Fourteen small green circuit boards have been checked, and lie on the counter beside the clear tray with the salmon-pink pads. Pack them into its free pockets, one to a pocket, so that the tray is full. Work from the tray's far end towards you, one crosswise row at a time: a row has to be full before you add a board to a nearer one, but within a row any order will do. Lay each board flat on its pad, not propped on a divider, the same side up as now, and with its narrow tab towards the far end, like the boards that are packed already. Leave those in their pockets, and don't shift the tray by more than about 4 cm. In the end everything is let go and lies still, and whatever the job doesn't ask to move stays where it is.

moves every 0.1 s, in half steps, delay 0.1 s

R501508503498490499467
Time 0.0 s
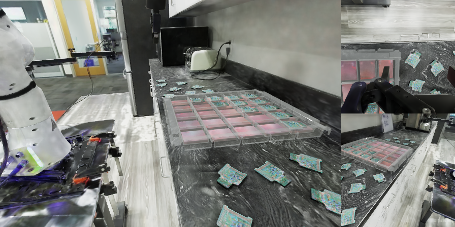C527 R482513438489598515487483598087e389427365

R502516508499478497467
R503538517499452494469
R508554524497432491480
R514574533499410487490
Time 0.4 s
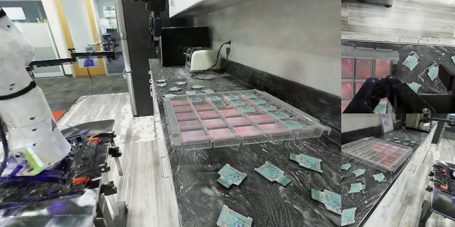C527 R482516439488598514474483595060e391427366

R517588540498394484500
R517594543501384484500
R517596543503380485500
R516596542505378484500
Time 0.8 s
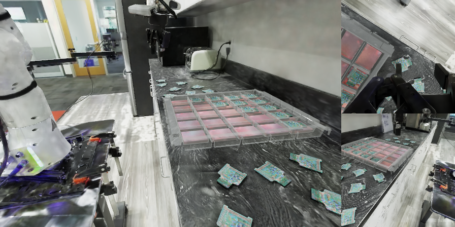C527 R483530446489599507424487564054e399429371

R516594542507378486500
R516594542512378486500
R516592542512378489500
R516592542514378490500
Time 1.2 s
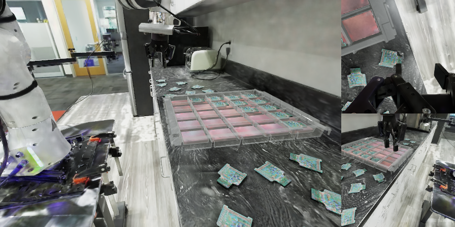C527 R484543452491599506402490515054e407430375

R516592542514380490500
R516592544516380494500
R517592547515378495500
R518584545516388498500
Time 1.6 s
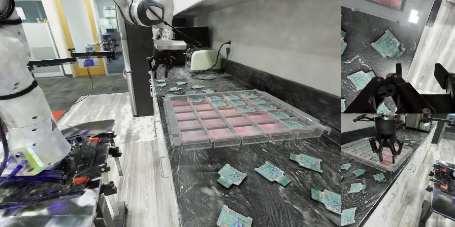C527 R485557458490599507411494455054e415434381

R524576544514396500500
R524558537512420500500
R523542530512438500500
R520522520507462500500
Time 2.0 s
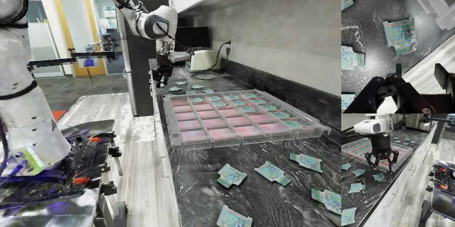C527 R486569463485599507446498416054e425439385

R517508514506478499500
R513500509504488498500
R509496504504492498500
R508496503501494498500
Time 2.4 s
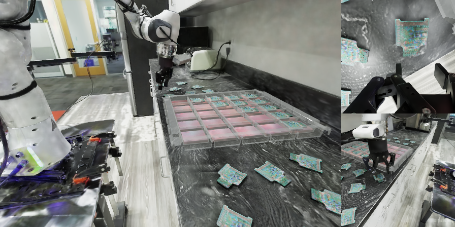C527 R487571465484598507452499412054e428441387

R509496501
R507496500
R504498501
hold
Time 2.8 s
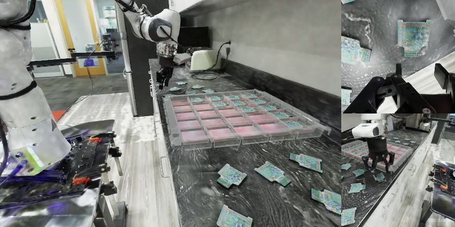C527 R488570465485599508454500411054e429442386

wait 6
R500518500
R501536503
R502550504
R504556508
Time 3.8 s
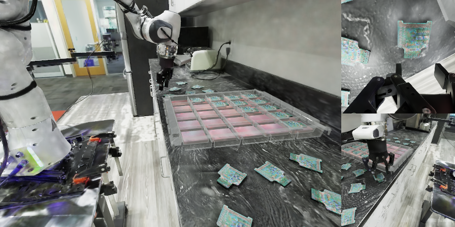C527 R487572465484598507455499411054e430442387

R507554507
R507550507
R508532505
R507518504
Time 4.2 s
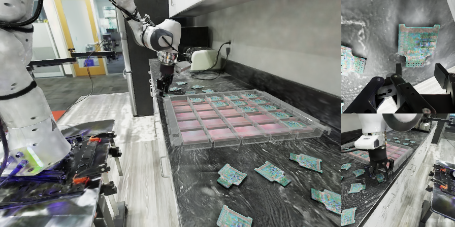C527 R487580465483598507455498411054e434446388

R508506503
R506502502
R507500500
R507500500
R507502500
R506502499
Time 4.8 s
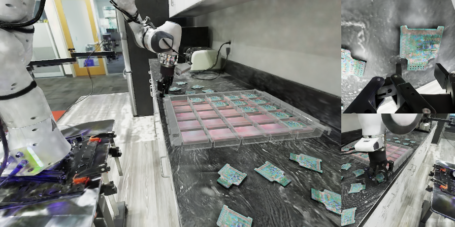C527 R487581465483598507455499411054e435447389

R503502499
hold
R498502499499502497460
R496500499500502500460
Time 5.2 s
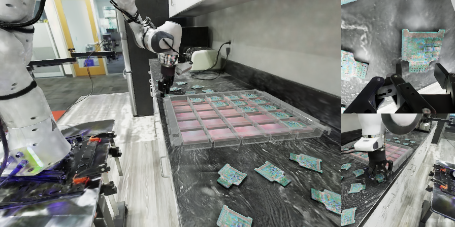C527 R488581465484598508455500411053e435447389

R495500497500502500460
R497498498500502500460
R497500498500500500468
R495500497500500500471
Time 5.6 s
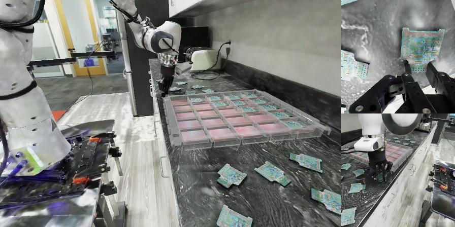C527 R488581466485598508454500411029e434446389

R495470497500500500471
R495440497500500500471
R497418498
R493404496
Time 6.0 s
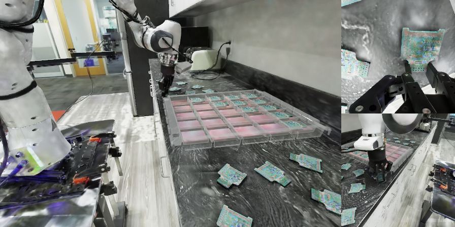C527 R489579466485599508454500411029e433445389

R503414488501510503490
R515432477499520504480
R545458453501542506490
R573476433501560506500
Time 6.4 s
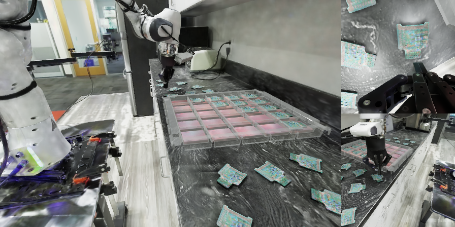C527 R491569465488599509449501414002e429442386

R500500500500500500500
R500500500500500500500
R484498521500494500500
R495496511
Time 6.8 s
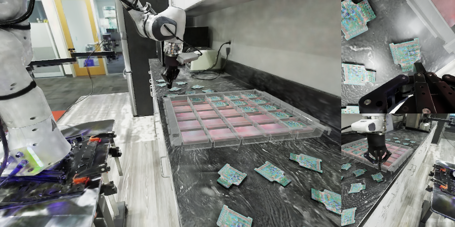C527 R495569460488599509440500420000e429441385

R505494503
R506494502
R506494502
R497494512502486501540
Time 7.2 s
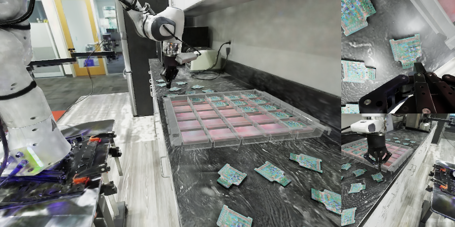C527 R494569461488599509440500420000e429441385

R487494523503472502540
R479494532505462503540
R474496536504456505540
R484504525503466507533
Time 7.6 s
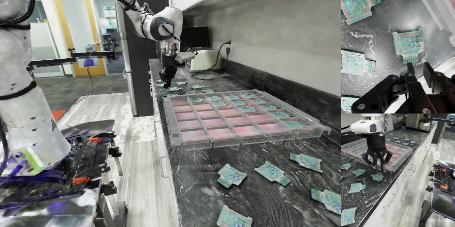C527 R491568464488599509450501413031e429441385

R493514514501478506523
R502526508501486506514
R504536505501490506505
R507546507501492506500
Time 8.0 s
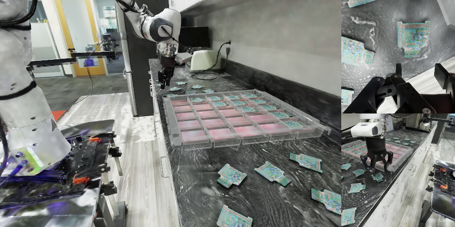C527 R489571465486599507456500410054e430443387

R512554510502492504500
R514554512503494502500
R514552512502494501500
R513534509502494501500
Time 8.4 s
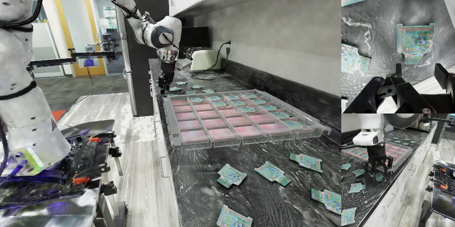C527 R489578465485599507457500410054e433445388

R512518508
R512506508
R510500507
R510500507
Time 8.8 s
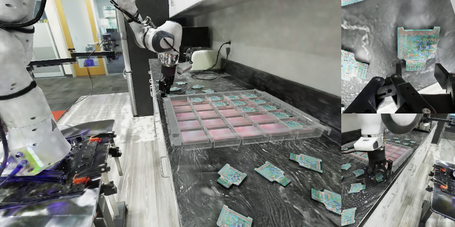C527 R489581465484599507457500410054e435447389

R510500507
R510500507
R508500505
R508502505
R505502503
R503502499
R501502498
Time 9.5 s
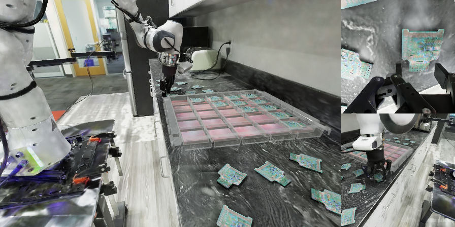C527 R491581466485598508459501409054e436447389

R499500497499500502460
R498498499499500502460
R497496498500500500460
R497496498500500500460
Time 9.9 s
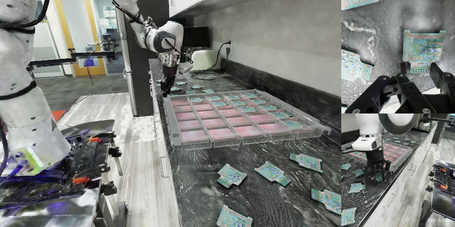C527 R491581466484598507459500409036e436448389

R499496502503500499468
R499496504503500499471
R499466504503500499471
R499436504503502499471
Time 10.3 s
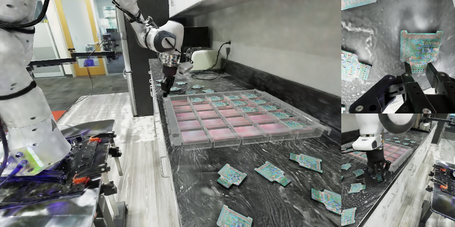C527 R491581466484598507459500409029e436447389

R496416502
R492406495
R500420481499512502490
R510438471498522503490
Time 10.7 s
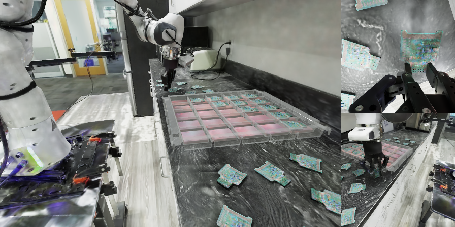C527 R493570467486599508459502409029e433444387

R540464447499544504490
R566480429499566504490
R595490407499588504490
R616492397501602503490
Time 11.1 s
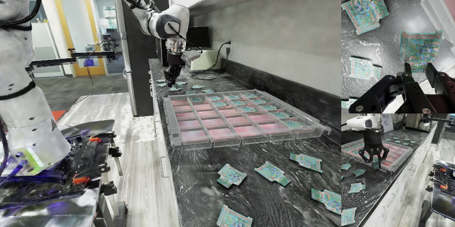C527 R502567458487599511438501422029e432443383

R627492394501610503490
R630492397502614501490
R631494402502614501490
R634498406503616502490
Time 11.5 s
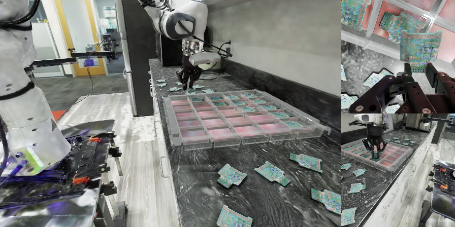C527 R520566442494599516409501459029e434443379

R636502410503616502490
R639504409503616502490
R643506410503616502490
R645508411504616501490
